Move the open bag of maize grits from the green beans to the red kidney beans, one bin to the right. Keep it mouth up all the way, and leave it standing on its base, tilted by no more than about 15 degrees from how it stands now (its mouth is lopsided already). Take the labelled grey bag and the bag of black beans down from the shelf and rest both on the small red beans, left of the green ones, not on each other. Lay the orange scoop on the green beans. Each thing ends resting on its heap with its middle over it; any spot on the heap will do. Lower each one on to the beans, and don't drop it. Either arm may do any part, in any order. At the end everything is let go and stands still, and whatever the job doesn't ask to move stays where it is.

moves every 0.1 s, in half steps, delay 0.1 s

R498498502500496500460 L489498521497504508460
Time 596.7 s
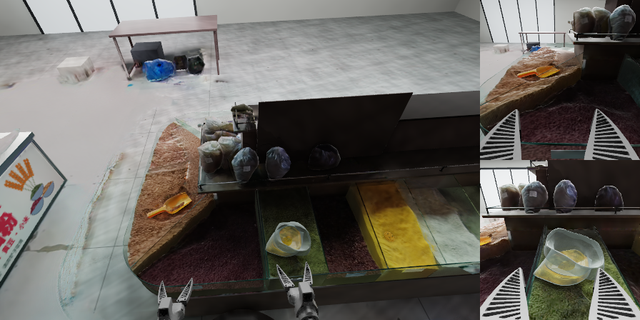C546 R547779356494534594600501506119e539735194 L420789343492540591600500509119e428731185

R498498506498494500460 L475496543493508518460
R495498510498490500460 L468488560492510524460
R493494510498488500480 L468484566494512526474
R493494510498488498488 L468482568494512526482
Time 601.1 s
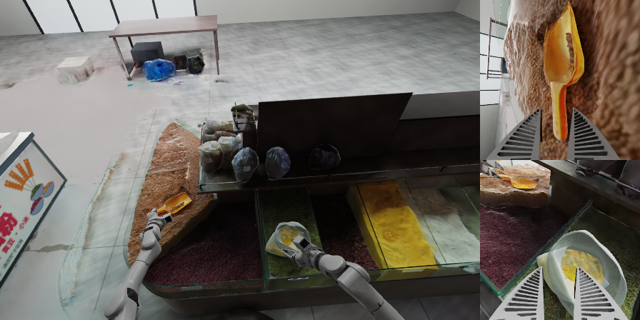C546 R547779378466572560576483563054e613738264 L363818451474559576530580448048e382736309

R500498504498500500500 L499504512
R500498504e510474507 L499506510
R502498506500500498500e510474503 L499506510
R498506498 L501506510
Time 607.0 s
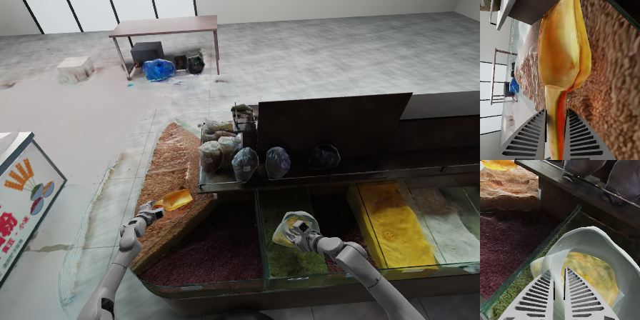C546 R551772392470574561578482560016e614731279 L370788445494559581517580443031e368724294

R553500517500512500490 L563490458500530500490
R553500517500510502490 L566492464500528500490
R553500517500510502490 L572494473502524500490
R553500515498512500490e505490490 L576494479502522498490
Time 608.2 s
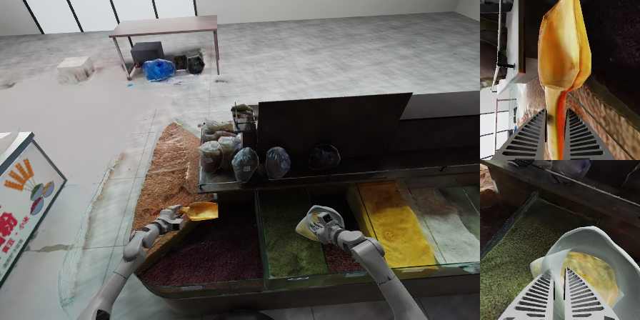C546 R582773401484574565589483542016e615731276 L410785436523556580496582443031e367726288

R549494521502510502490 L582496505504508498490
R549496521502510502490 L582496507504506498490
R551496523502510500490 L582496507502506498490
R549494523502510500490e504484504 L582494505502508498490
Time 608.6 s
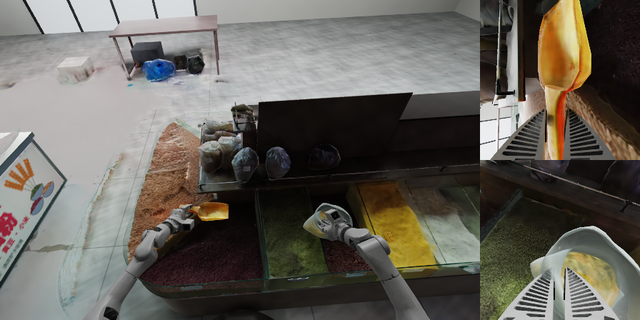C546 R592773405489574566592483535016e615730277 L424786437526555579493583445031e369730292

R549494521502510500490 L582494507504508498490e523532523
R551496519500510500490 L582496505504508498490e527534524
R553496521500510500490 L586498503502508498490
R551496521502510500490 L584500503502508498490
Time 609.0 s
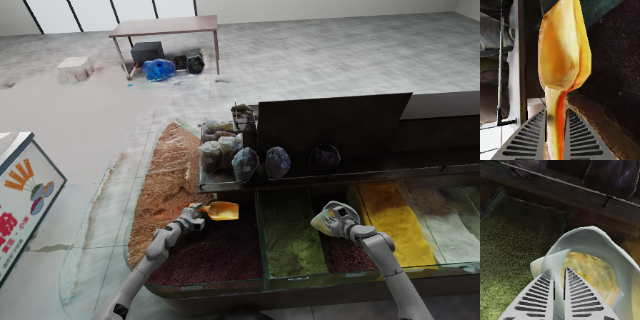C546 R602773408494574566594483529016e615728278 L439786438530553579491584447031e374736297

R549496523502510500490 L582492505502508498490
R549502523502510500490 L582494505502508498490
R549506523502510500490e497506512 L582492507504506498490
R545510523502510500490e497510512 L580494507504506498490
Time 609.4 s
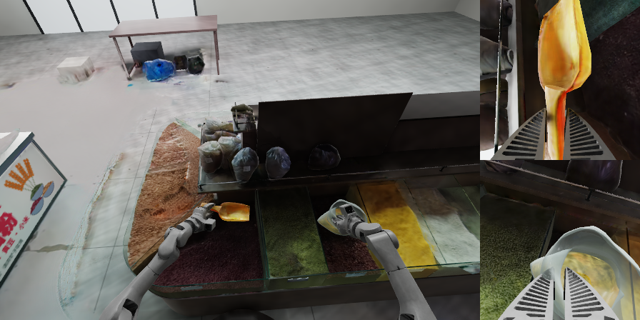C546 R612775412498575566596482522016e615726279 L454786438534552578488585449031e379739302

R543510523504508502490 L580496505502508498490
R541516523504508500490 L578496507502508498490
R531532516502506500490 L578494507502506498490
R523536515e492530503 L578496507502506498490
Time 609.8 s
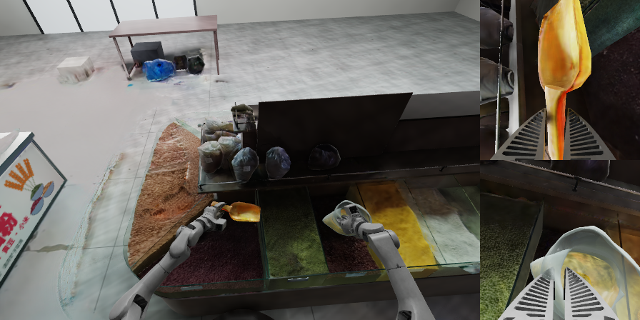C546 R620781414502575566597483517016e615729281 L469786439538551577486586451031e385742308

R517538513504502500490e488544503 L578496507504506500490
R507536514504504502490 L578496507504508500490
R501542510 L580494507502508498490
R501542508 L580492507502506498490e547516525
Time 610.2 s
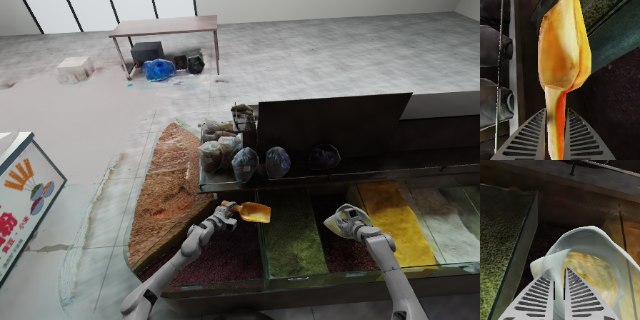C546 R623791415503575566597482515016e613735281 L483787440542550576484586453031e392745313

R501542508e484542497 L582492505504508498490e549516523
R504546506e480546497 L584498501502508498490
R494548506 L580500503502508500490
R496548504 L582494505504508498490
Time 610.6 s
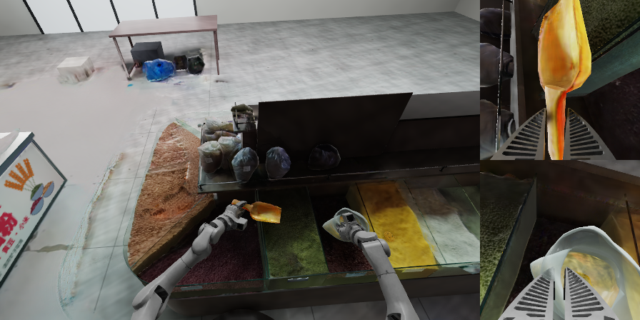C546 R624801416504575566597482514016e610741281 L498787441545548575482587455031e401747318

R500546506 L580492507504508498490
R502546506 L582496503502508498490
R502542506 L582492505502508500490
R504536506e484528497 L582494503504508500490
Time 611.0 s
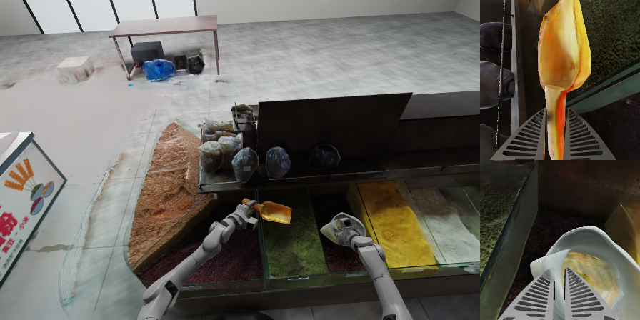C546 R623812416503575566597483515016e608745280 L512787442549547574480588457031e410746323

R504528506e486524499 L582492505504508498490
R496524506 L582496503502508498490
R498520506 L575502513502506498490
R500516506 L567506518
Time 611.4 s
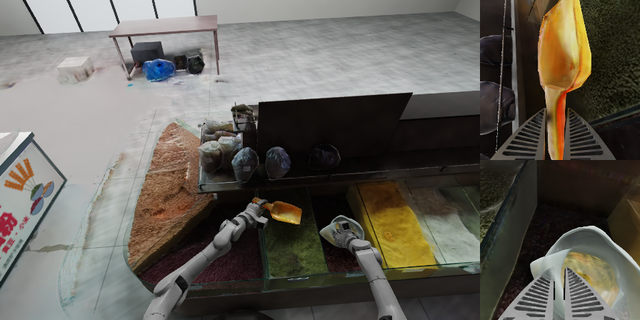C546 R623819416504575566597482514016e606749280 L526787444552546572479589459031e419745327

R500510506 L547506515502504498490
R500502506 L537506512
L529514514500502496490
L529514512
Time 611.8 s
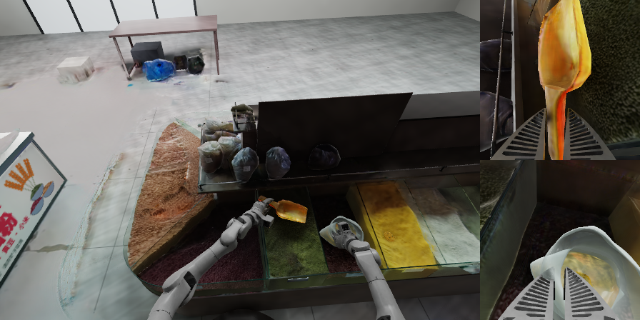C546 R624821416504574567597482514016e605750280 L534790448554544572479590461031e427743330

L523510510
L520506505
L514506503
L512508499
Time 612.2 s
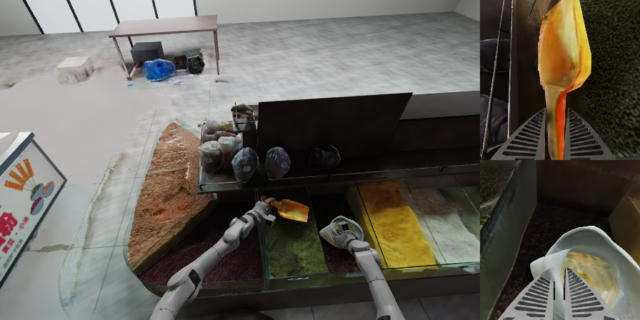C546 R624821416504574567597482514016e605750280 L537792450554544572480590461031e431741331

L510508499
L510508499
L508508499
L508508499
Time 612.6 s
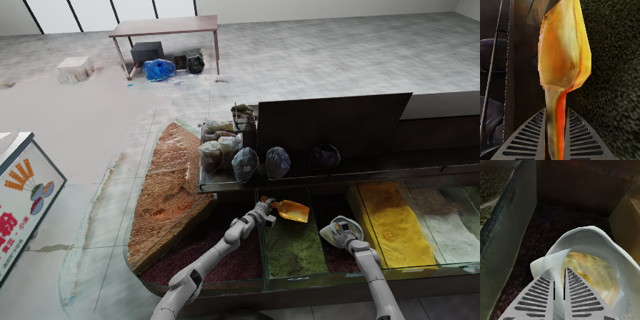C546 R624821417504574567597482514016e605750280 L537794450554544572480590461031e433741331

L508504497
L508502497
L508498497
L506500496
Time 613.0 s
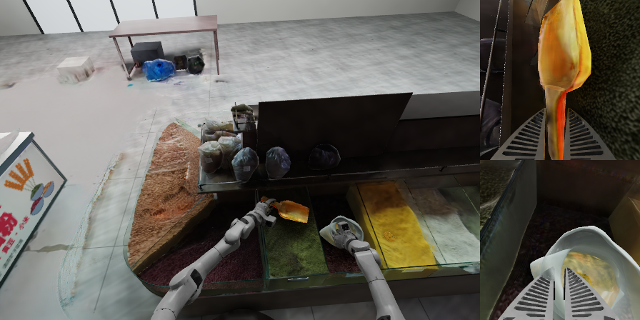C546 R624821417504574567597482514016e605750280 L537795450554544572480590461031e433741331

L506498496
L506498496
L504498498
L504498498
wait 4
R500500500500500500524 L500500500500500498514
R500500500500500500524 L500500500500500498512
R500500500500500500521 L500502500498500500511
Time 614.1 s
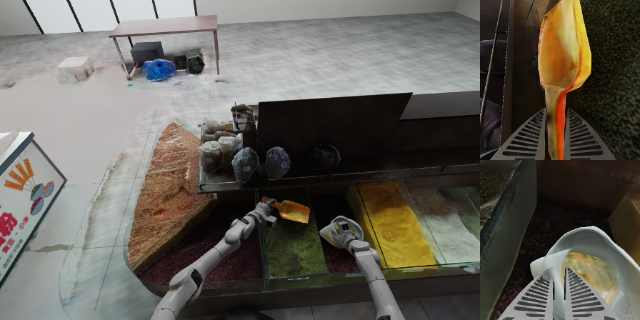C546 R623821417504574567597482514027e605750280 L538795450555543572480590461035e433741331

hold
hold
hold
hold
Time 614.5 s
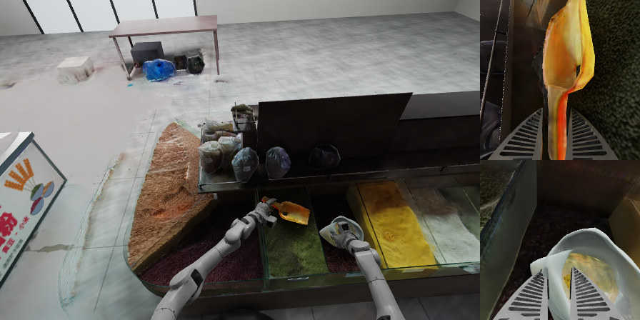C546 R623820417504574567597482514038e605750280 L539795450555544571480590460041e433741331

R499482480500500500517 L489492487
R498464464500500500517 L478482475
R497466446498500500509 L468480466
R496472438 L464482464
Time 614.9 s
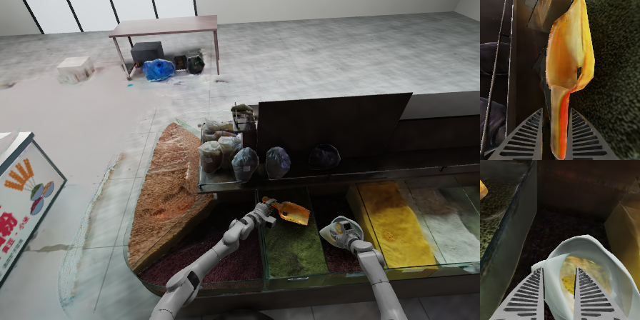C546 R624813414503572569597482514053e607748276 L537792446555544571480590460041e429743329

R494470439 L464480464
R490470439 L462478466500498498500
R483464453498500502540 L460474471498496494540
R474460464500500502540 L459472477497492490540
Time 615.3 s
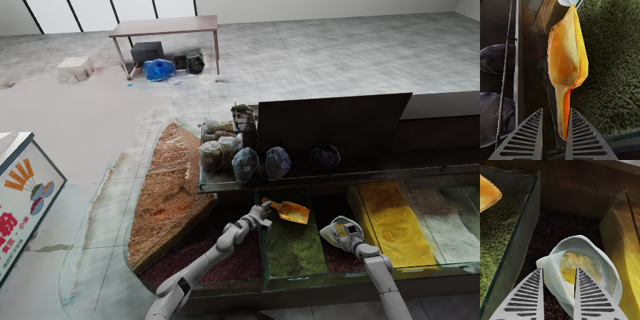C546 R622803405503572569597482514063e609746268 L530787439556543571482590460049e419747325

R467458488504498504528 L463470490495488482540
R460458505506498504509 L466470498493486478523
R457458521506500504500 L470470504492486475512
R456454533508500505500 L476470506492486475500
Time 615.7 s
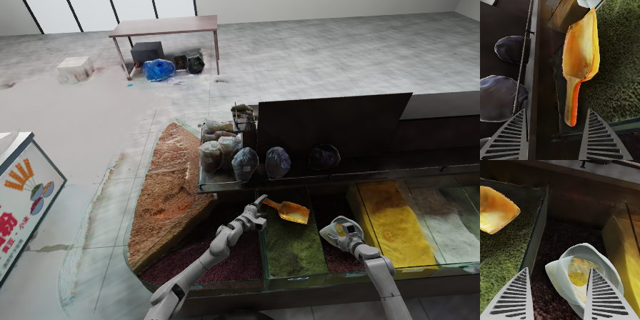C546 R616794404501570571598484514098e609746266 L523780438555538574497590456097e414752320

R456456535510500505500 L475472508492486475500
R456456535510500505500 L479472509492486475500
R454458535508498505500 L479470509492486475500
R456456537510498505500 L480470507492486473500
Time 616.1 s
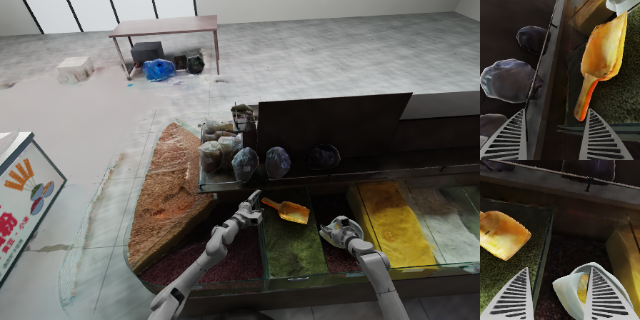C546 R607786411499566575598486513098e608748271 L518773441553533578517586452098e414755317

R455456539510500505500 L480470507492486473500
R454456537510500505500e502492526 L482474507492486473500
R456452537510498505500e504488524 L482472507494486476500
R457452539510498503500 L482472507492486475500
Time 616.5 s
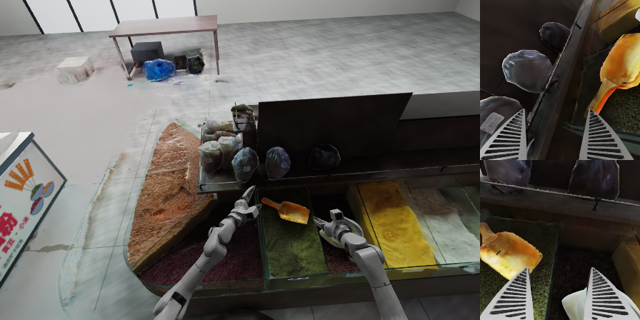C546 R598778418496561579598489513098e607749276 L513767443551528582537578450098e416759314

R455452539510500505500 L481470509492486473500
R455448541512500505500 L479470509492486473500
R453448541512498505500 L482472507492486473500
R453448541512498505500 L482470507492486473500
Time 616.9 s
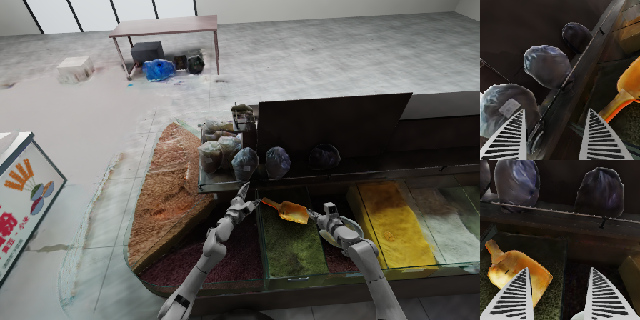C546 R589770425494556583599490513098e606749282 L508760446547523585555567451098e419762311

R455448539512500505500 L482470507492486475500
R453448539512500507500 L481470509492486475500
R453446541512498507500e494494536 L481470509492486473500
R455446541512498505500e494492536 L481470509492486473500
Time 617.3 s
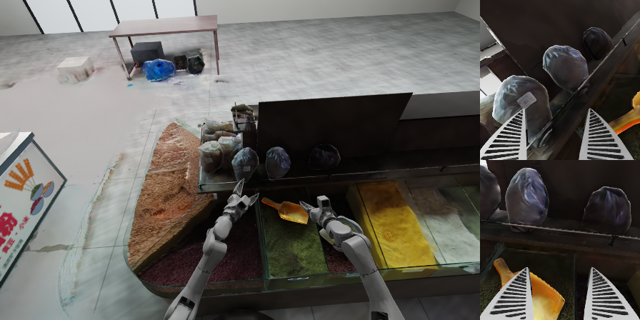C546 R580762432492550586599493514098e604749289 L504754448542520589571554454098e425765309

R459446539510500505500 L482470507494486474500
R457448539510500505500 L481468509494486474500
R457446539512500505500 L479468509492488473500
R455446539512500507500 L479466509492488473500
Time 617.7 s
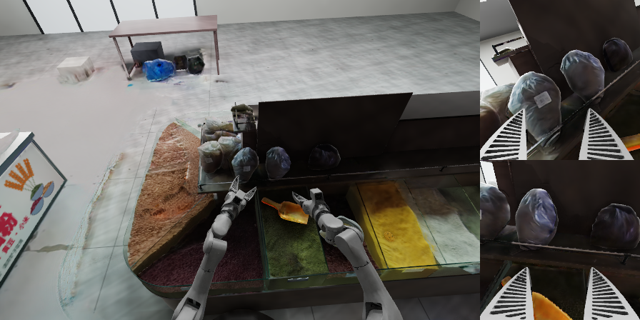C546 R571754440490545589599495514098e601749296 L499748451536517592584537460098e432766308

R455448539512500507500 L481464513492486473500
R455448539512500507500 L483464517492486473500
R459448541510500505500 L484462525494486476500
R459448541510500505500 L488466533494488476500e520474529
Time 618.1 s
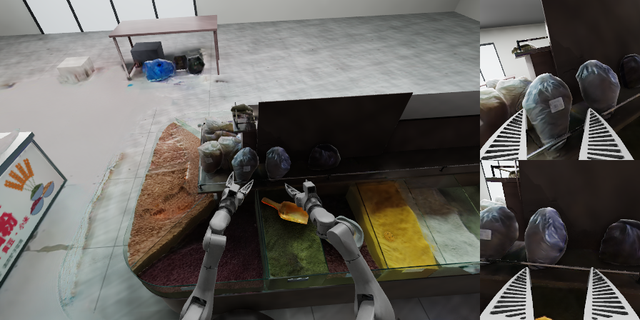C546 R562746447488538592599497514098e597750304 L494741454530516594593519467098e439765309

R463448546510500505500 L495470540493490480500e508468537
R461452548510500505500 L487472547495490486500
R466454554510500505500 L497476550497492488500
R466460556510500505500 L507480553497494490500
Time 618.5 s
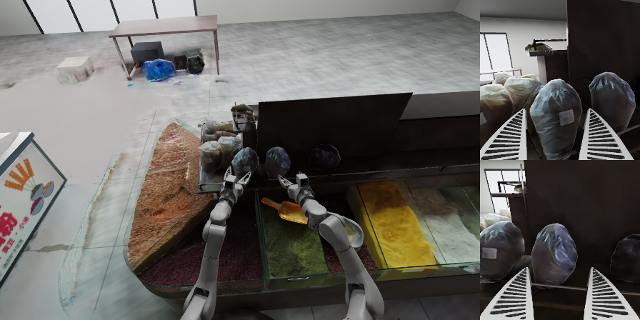C546 R554738456487533593599499515098e591749312 L492736462525516596596505474098e443759315

R470466560508500505500 L515484553498498494500e485456543
R472470560506500504500 L515484551500500496500e473456544
R483476541 L496490534
R488480535 L498494526
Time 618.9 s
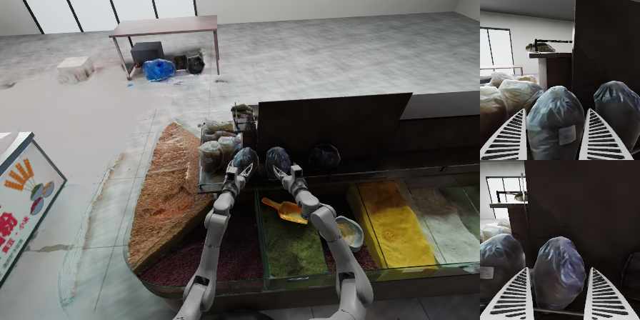C546 R549733467486529595599500514098e585747320 L494734472524517596597500475098e442752322

R488490537 L502498524
R489490539 L505498522e479474523
R492488530 L505494516e473478520
R494490524 L491498511
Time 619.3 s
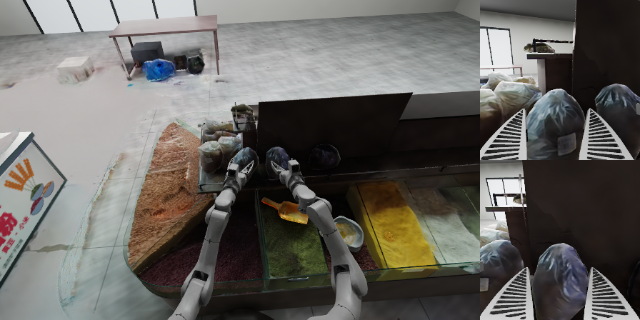C546 R547732473486529595599501514098e581745325 L496733476524516596597499475098e440748326

R495494520 L494498506
R495498518
R495498516
R495498514 Le480492507
